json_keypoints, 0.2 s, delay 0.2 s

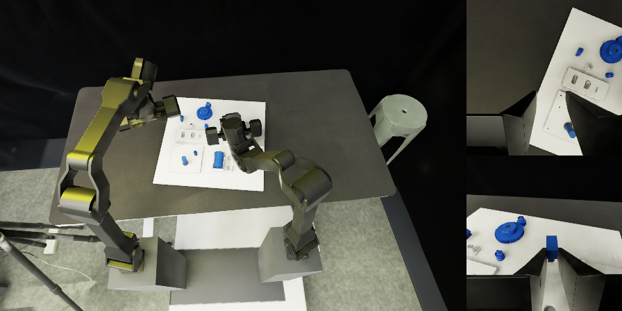R 431 -78 83, 90 11 -41, 12 -99 1, 9. L 394 170 178, 37 6 -93, 22 -97 3, 31. Camera -115 -49 865, 47 -3 -88, -8 -100 0
{"right": {"points": [322.0, -90.5, 133.0, 428.7, -63.4, 83.2, 432.3, -92.1, 83.4]}, "left": {"points": [350.0, 162.6, 289.4, 400.0, 145.1, 178.7, 388.6, 194.6, 177.4]}}

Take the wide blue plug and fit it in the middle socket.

{"right": {"points": [313.0, -70.4, 135.8, 419.3, -42.2, 86.6, 422.7, -61.9, 86.7]}, "left": {"points": [363.2, 151.9, 279.8, 406.9, 133.5, 166.5, 393.7, 184.1, 165.3]}}
